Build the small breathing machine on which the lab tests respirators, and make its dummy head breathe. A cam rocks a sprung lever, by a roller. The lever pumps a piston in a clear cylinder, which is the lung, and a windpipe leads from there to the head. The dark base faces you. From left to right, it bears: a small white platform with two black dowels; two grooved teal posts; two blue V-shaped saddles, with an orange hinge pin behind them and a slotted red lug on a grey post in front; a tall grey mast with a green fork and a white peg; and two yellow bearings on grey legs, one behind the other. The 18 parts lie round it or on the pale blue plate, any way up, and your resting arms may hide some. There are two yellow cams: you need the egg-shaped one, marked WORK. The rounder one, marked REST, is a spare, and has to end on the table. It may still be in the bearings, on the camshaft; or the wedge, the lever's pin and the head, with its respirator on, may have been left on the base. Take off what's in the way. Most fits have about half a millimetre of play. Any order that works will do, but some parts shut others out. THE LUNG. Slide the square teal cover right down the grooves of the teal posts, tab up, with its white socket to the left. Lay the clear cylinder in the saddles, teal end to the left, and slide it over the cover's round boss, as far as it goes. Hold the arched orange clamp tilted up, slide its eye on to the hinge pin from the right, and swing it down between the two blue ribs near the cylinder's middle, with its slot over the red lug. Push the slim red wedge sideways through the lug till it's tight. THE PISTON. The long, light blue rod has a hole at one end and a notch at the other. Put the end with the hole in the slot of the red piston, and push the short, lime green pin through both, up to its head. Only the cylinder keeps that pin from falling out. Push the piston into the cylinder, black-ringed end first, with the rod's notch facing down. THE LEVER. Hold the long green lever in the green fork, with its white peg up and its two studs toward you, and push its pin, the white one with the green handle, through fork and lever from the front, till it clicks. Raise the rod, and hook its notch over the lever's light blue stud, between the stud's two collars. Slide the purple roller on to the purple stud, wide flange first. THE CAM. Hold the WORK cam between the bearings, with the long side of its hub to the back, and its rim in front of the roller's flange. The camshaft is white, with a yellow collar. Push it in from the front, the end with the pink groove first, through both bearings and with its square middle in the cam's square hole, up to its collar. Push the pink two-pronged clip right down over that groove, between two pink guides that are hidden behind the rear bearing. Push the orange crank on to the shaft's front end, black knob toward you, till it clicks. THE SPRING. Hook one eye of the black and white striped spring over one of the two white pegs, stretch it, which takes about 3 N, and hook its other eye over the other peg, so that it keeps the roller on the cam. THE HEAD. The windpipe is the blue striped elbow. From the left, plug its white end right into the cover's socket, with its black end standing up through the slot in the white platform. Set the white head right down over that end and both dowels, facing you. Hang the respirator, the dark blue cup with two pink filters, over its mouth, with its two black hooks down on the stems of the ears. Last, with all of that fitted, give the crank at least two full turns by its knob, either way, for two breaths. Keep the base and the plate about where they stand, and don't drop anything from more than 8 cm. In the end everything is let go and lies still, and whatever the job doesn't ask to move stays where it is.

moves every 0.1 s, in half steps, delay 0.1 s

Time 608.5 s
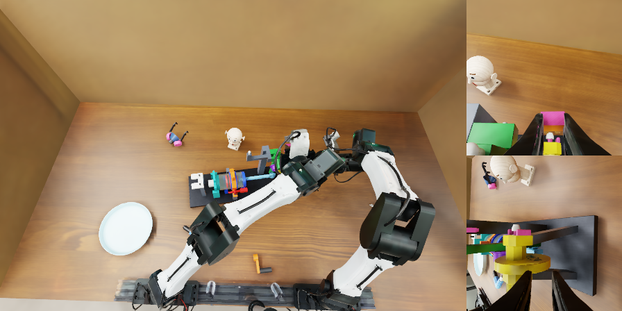C561 R563689349426560530564576508018 L545671356490547588599495514017

L511542491496504511490
L508546491494502512490
L508550494494502512490
L510554497494502512490
L510556497496502511490
